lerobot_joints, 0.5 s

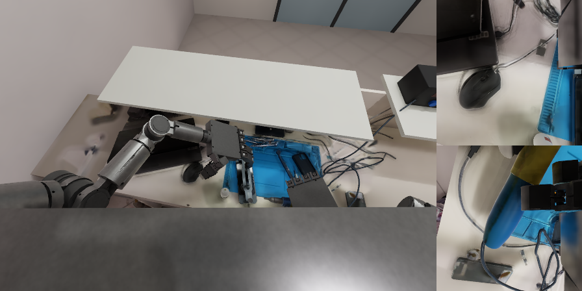R joints -83 69 127 81 -56 -124 -71, 164 -324 67, -14 -41 -90, -81 57 -14, 20, tips -107 -50 144, -126 -93 137, -77 -85 132, -51 -80 43, -35 -101 42. L joints -115 -107 -74 52 -46 -60 -94, 306 11 143, -6 50 -87, 72 -58 -39, 163, tips -105 7 160, -199 181 114, -177 205 114, -47 84 40, -29 104 39. Torso joints 36. Base. Camera 37 0 799, 47 0 -88, 0 -100 -1
{"right_j1.pos": -82.7, "right_j2.pos": 68.9, "right_j3.pos": 127.0, "right_j4.pos": 80.9, "right_j5.pos": -56.0, "right_j6.pos": -124.1, "right_j7.pos": -70.6, "right_grip.pos": 12, "right_thumb_x.pos": -107.3, "right_thumb_y.pos": -49.9, "right_thumb_z.pos": 143.6, "right_index_x.pos": -125.9, "right_index_y.pos": -93.2, "right_index_z.pos": 136.8, "right_middle_x.pos": -76.9, "right_middle_y.pos": -84.5, "right_middle_z.pos": 131.5, "right_ring_x.pos": -51.1, "right_ring_y.pos": -79.9, "right_ring_z.pos": 42.7, "right_little_x.pos": -34.7, "right_little_y.pos": -101.2, "right_little_z.pos": 41.5, "left_j1.pos": -115.1, "left_j2.pos": -106.9, "left_j3.pos": -73.6, "left_j4.pos": 51.7, "left_j5.pos": -46.5, "left_j6.pos": -59.6, "left_j7.pos": -94.2, "left_grip.pos": 97, "left_thumb_x.pos": -105.3, "left_thumb_y.pos": 6.8, "left_thumb_z.pos": 160.1, "left_index_x.pos": -198.8, "left_index_y.pos": 181.0, "left_index_z.pos": 113.6, "left_middle_x.pos": -176.6, "left_middle_y.pos": 205.4, "left_middle_z.pos": 113.9, "left_ring_x.pos": -47.0, "left_ring_y.pos": 83.8, "left_ring_z.pos": 39.7, "left_little_x.pos": -28.8, "left_little_y.pos": 103.5, "left_little_z.pos": 39.5, "t1.pos": 36.3, "forward.pos": 0.0, "left.pos": 0.0, "turn_left.pos": 0.0}

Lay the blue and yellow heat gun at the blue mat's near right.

{"right_j1.pos": -81.1, "right_j2.pos": 68.4, "right_j3.pos": 125.5, "right_j4.pos": 85.5, "right_j5.pos": -57.0, "right_j6.pos": -126.6, "right_j7.pos": -73.1, "right_grip.pos": 8, "right_thumb_x.pos": -107.6, "right_thumb_y.pos": -49.6, "right_thumb_z.pos": 143.8, "right_index_x.pos": -125.7, "right_index_y.pos": -93.2, "right_index_z.pos": 137.5, "right_middle_x.pos": -76.8, "right_middle_y.pos": -84.4, "right_middle_z.pos": 131.4, "right_ring_x.pos": -51.2, "right_ring_y.pos": -80.0, "right_ring_z.pos": 42.6, "right_little_x.pos": -34.7, "right_little_y.pos": -101.3, "right_little_z.pos": 41.5, "left_j1.pos": -115.1, "left_j2.pos": -106.9, "left_j3.pos": -73.6, "left_j4.pos": 51.7, "left_j5.pos": -46.5, "left_j6.pos": -59.6, "left_j7.pos": -94.2, "left_grip.pos": 96, "left_thumb_x.pos": -105.0, "left_thumb_y.pos": 6.5, "left_thumb_z.pos": 160.1, "left_index_x.pos": -198.3, "left_index_y.pos": 180.4, "left_index_z.pos": 113.0, "left_middle_x.pos": -176.4, "left_middle_y.pos": 205.2, "left_middle_z.pos": 113.5, "left_ring_x.pos": -47.2, "left_ring_y.pos": 84.0, "left_ring_z.pos": 39.1, "left_little_x.pos": -29.0, "left_little_y.pos": 103.7, "left_little_z.pos": 38.8, "t1.pos": 36.3, "forward.pos": 0.0, "left.pos": 0.0, "turn_left.pos": 0.0}
